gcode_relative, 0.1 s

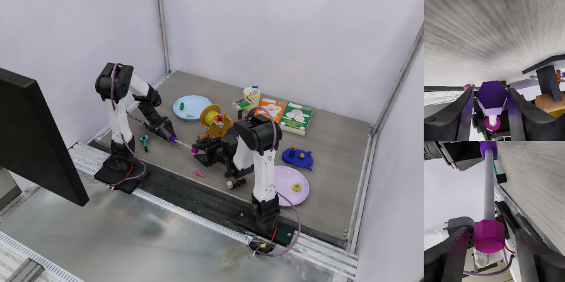R 168 60 84, 34 90 -29, -20 -23 -95, 44. L 223 226 38, 2 -54 -84, 94 -28 20, 27. Camera -623 -412 1006, 65 33 -69, 45 -89 0

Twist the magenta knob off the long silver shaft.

T1 G91 G1 X0.0 Y0.0 Z0.0 A0.0 B0.0 C0.0 S42.4
T2 G91 G1 X0.0 Y0.0 Z0.0 A-0.1 B0.1 C0.1 S0.0
